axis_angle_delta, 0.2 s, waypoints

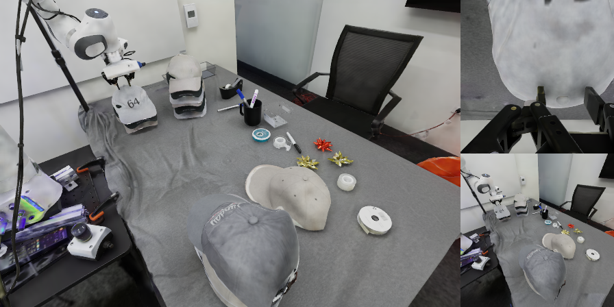R 421 424 163, 4 38 -92, -100 8 -1, 47. Camera 265 -715 617, 40 63 -67, 81 -58 -6

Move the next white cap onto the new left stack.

position: 0.2 0.2 0.0; rotation: 0.05 1.00 0.01 0.9; gripper: 0.6
